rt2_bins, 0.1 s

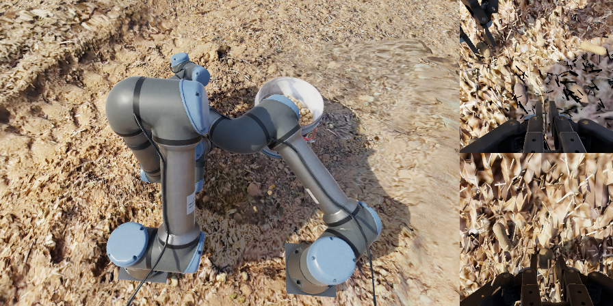R 623 190 14, -28 -20 -94, 58 -81 0, 24. L 504 111 25, 62 -13 -78, -13 -99 5, 10. Camera -125 2 1017, 50 2 -86, 7 -100 2

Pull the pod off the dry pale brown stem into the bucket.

0 128 128 128 128 128 128 218 128 128 128 128 128 128 226
